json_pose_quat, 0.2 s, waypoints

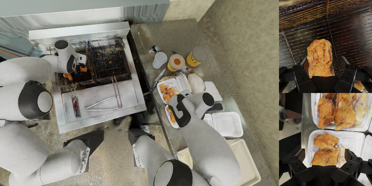R 270 -482 136, 0 0 -100, 37 -93 0, 85. L 613 253 5, 0 0 -100, -100 4 0, 66. Camera 186 -65 965, 22 -16 -96, -5 -99 15
{"right": {"position": [0.270, -0.482, 0.136], "rotation": [0.002, -0.982, -0.188, -0.001], "gripper": 0.085}, "left": {"position": [0.613, 0.253, 0.005], "rotation": [0.001, 0.692, -0.722, 0.000], "gripper": 0.066}}

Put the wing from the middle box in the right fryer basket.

{"right": {"position": [0.270, -0.483, 0.136], "rotation": [0.001, -0.982, -0.188, 0.001]}, "left": {"position": [0.613, 0.253, 0.075], "rotation": [0.002, 0.695, -0.719, -0.001]}}
